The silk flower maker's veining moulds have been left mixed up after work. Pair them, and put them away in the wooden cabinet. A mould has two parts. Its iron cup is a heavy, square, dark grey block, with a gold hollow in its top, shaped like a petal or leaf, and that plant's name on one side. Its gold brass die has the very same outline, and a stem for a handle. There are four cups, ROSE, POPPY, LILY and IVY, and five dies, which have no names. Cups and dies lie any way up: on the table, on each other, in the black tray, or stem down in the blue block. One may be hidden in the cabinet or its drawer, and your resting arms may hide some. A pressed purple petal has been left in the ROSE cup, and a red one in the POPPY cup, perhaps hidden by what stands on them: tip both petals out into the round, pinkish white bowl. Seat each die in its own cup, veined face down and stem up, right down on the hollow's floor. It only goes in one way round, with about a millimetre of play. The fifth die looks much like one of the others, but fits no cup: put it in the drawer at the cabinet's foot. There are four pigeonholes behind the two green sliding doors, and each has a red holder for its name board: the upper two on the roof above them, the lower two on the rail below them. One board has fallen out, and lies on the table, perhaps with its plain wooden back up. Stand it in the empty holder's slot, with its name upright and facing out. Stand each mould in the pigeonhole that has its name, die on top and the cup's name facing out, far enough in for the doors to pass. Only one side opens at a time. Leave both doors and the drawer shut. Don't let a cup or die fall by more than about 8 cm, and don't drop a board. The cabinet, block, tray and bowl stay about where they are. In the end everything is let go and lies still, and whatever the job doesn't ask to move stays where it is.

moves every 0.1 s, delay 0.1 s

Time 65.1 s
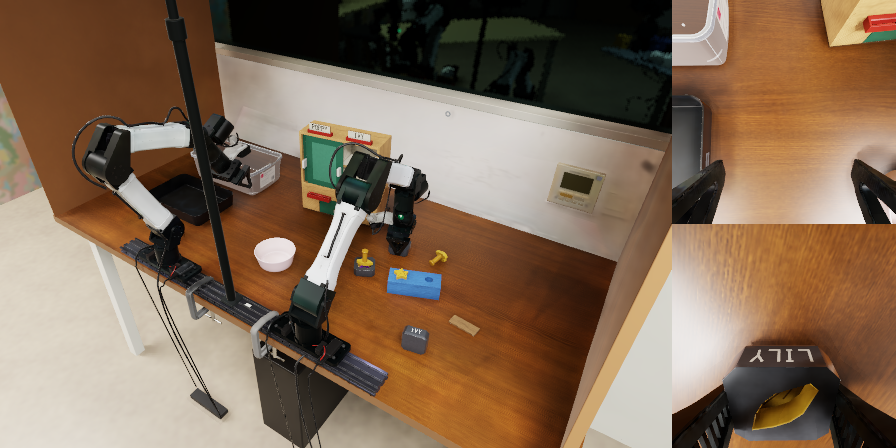C535 R546723538500600501533499594060 L423686575535585540582494443087

R504498498 L493504506501499507500
R501498500 L494504505500498506500
R500498501 L494504505500498506500
R500498501 L494504505500498506500
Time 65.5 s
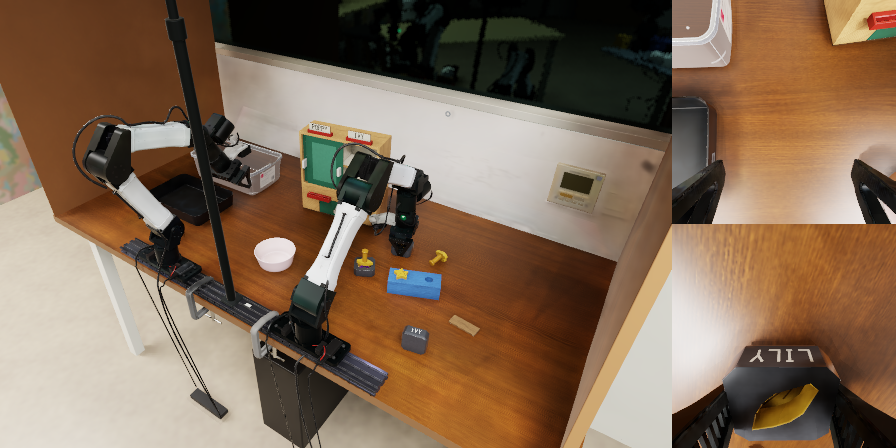C535 R548723537501600501533499594060 L422686575533585541581497442087

R499498502 L496503504500499505500
R499499502 L497502503500499503500
R499499502 L499501502
R499499501
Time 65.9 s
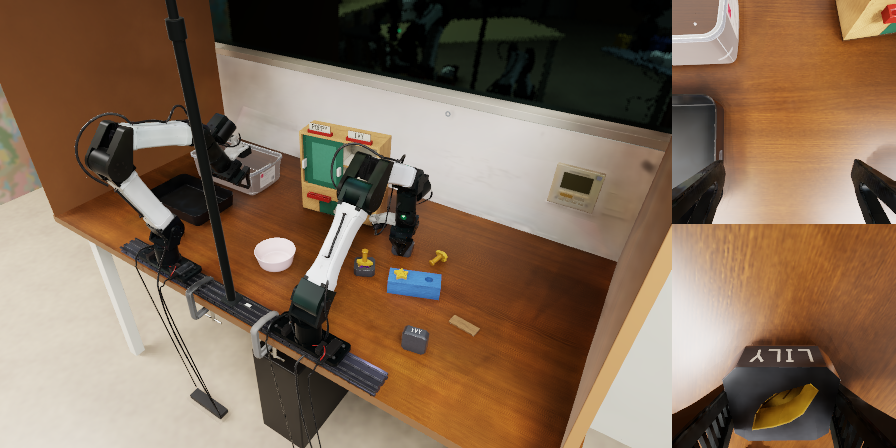C535 R548723537502600500533499594060 L421687576528587541582500443087

R499499501
hold
hold
R499500501500500500522
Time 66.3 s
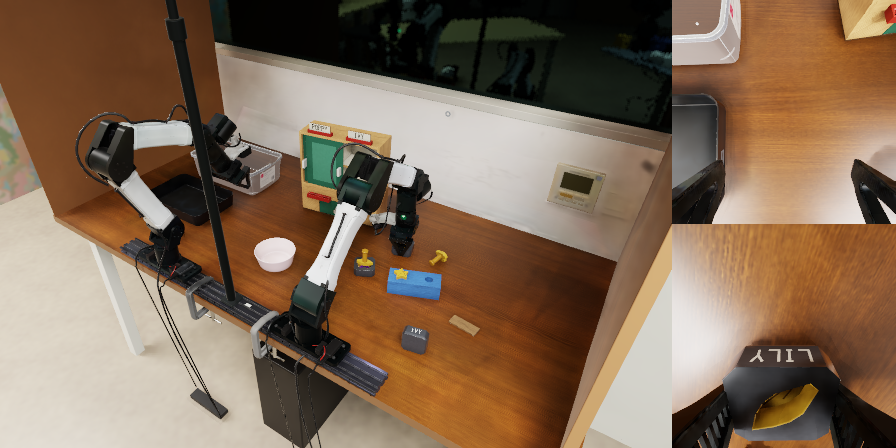C535 R548723537502600500533499594060 L421687576528587542582501443087

R499500501500500500522
R499489501500500500518
R495483496
R491474493500500503500
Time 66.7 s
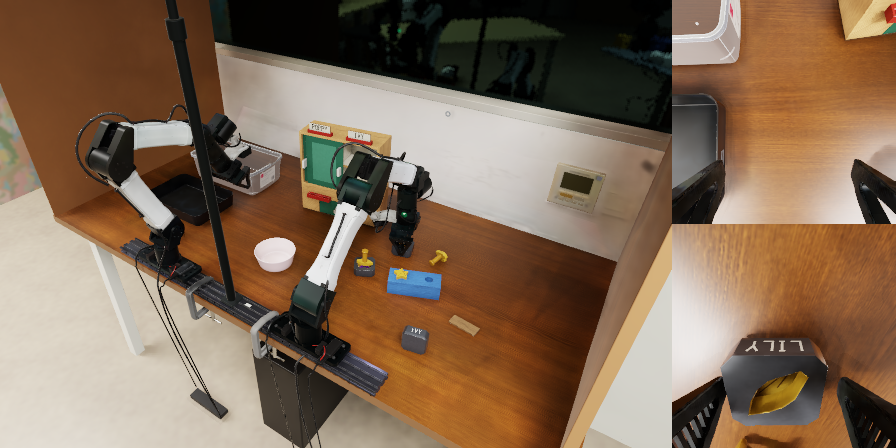C535 R549720538502600501533499594081 L421687576528587541582501443087

R488468491502499503500
R479467485504498506485
R471470479504497508485
R466480473502497511493
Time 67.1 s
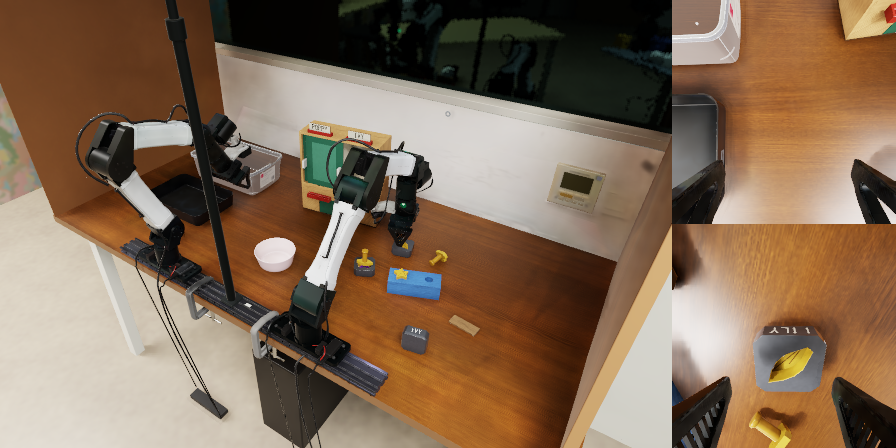C535 R546710536500600502532498595070 L421687576528587541582501443087

R463489469501497512491
R462493467501497513491
R462492466501498513500
R465492470502498512500
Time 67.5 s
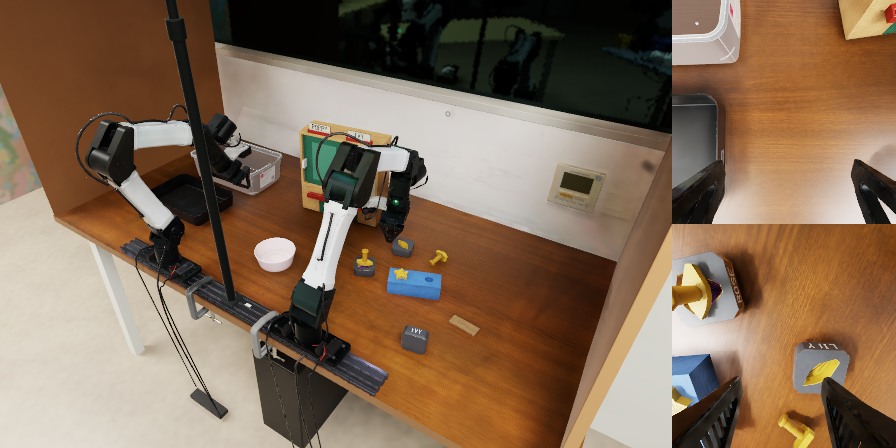C535 R536703528492600505529498596058 L421687576528587541582501443087

R469494474502499511500
R472498476501499510500
R475501479500499510500
R479503482499499509500
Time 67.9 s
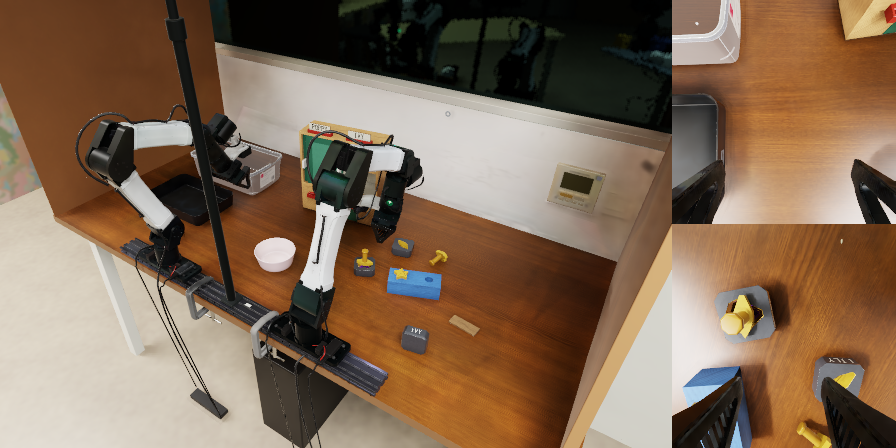C535 R529699522485599508528497596058 L421687576528587541582501443087

R482504484499499508500
R483505484499500507500
R483505484499500506500
R484504484499500506500
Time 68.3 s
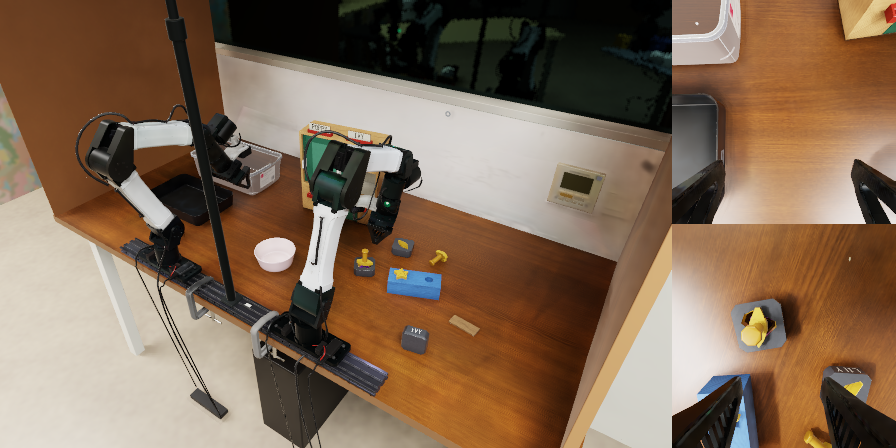C535 R526698520481598508526497596058 L421687576528587541582501443087

R484504484499500506500
R484504485499500506500
R487505486499501506500
R489506488498501506500
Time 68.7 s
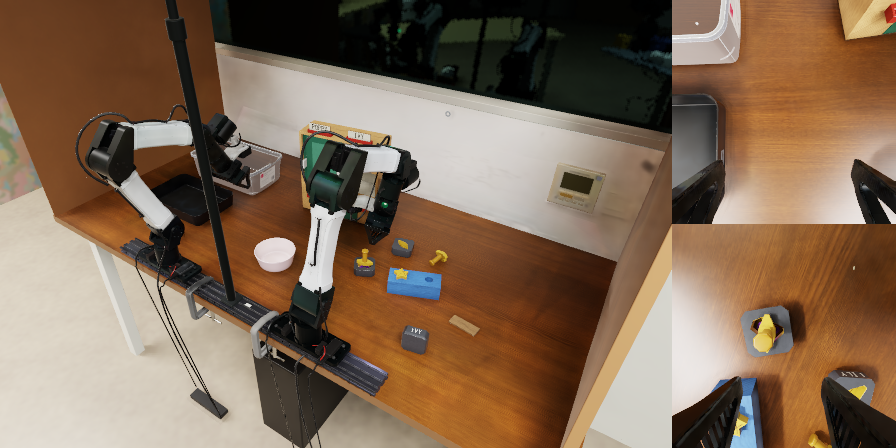C535 R524697518480598509526496597058 L421687576528587541582501443087

R490507489498501505500
R490508490498500505500
R490508490498501505500
R490508490498501505500
